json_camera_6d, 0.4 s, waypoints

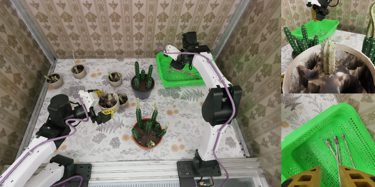R 189 -176 874, -21 -4 98, 50 -86 7, 21. L -138 38 668, 85 -32 42, 50 74 -45, 83. Camera 840, 2 -54 -84
{"right": {"position": [0.189, -0.176, 0.874], "rotation": [-0.842, -0.502, -0.197, 0.499, -0.864, 0.071], "gripper": 0.021}, "left": {"position": [-0.138, 0.038, 0.668], "rotation": [0.169, -0.596, -0.785, 0.503, 0.737, -0.451], "gripper": 0.083}}

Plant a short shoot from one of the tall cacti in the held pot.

{"right": {"position": [0.098, -0.111, 0.739], "rotation": [-0.715, -0.598, -0.362, 0.504, -0.800, 0.327], "gripper": 0.027}, "left": {"position": [-0.138, 0.038, 0.668], "rotation": [0.169, -0.595, -0.786, 0.503, 0.738, -0.450], "gripper": 0.072}}
